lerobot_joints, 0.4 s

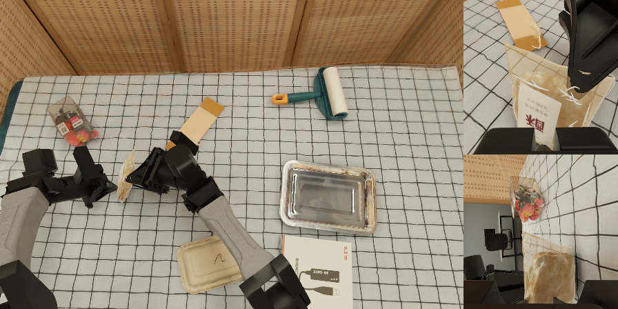R joints 36 155 129 0 -31 71, 477 249 81, 33 87 -37, -5 -37 -93, 28. L joints 20 132 101 -47 48 71, 474 316 24, 38 -66 -65, -84 -54 4, 0. Camera 244 -14 871, 37 1 -93, 2 -100 -1
{"right_j1.pos": 36.0, "right_j2.pos": 155.1, "right_j3.pos": 129.2, "right_j4.pos": 0.3, "right_j5.pos": -30.7, "right_j6.pos": 71.3, "right_grip.pos": 38, "left_j1.pos": 19.6, "left_j2.pos": 132.2, "left_j3.pos": 100.7, "left_j4.pos": -46.8, "left_j5.pos": 48.2, "left_j6.pos": 71.0, "left_grip.pos": 0}

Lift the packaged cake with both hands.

{"right_j1.pos": 36.1, "right_j2.pos": 156.9, "right_j3.pos": 128.5, "right_j4.pos": -0.5, "right_j5.pos": -29.4, "right_j6.pos": 70.6, "right_grip.pos": 34, "left_j1.pos": 19.6, "left_j2.pos": 132.0, "left_j3.pos": 101.1, "left_j4.pos": -47.4, "left_j5.pos": 48.2, "left_j6.pos": 71.1, "left_grip.pos": 0}
